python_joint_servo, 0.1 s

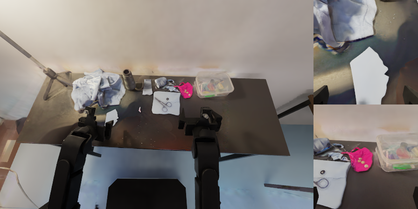R joints 1 6 -3 -112 -5 0 42, 448 -240 135, 94 -2 -35, -1 -100 3, 99. L joints 2 -3 -8 107 4 -4 -60, 430 144 67, 73 -16 -67, -22 -98 -1, 78. Camera 229 -97 659, 43 2 -90, 1 -100 -2
right.servo_j([0.025, 0.104, -0.046, -1.957, -0.079, 0.000, 0.726])
right.gripper.move(0.099)
left.servo_j([0.031, -0.051, -0.133, 1.869, 0.075, -0.074, -1.051])
left.gripper.move(0.078)

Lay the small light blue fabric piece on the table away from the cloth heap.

right.servo_j([0.024, 0.108, -0.050, -1.958, -0.084, 0.002, 0.728])
left.servo_j([0.049, -0.039, -0.152, 1.821, 0.076, -0.083, -1.075])
left.gripper.move(0.079)
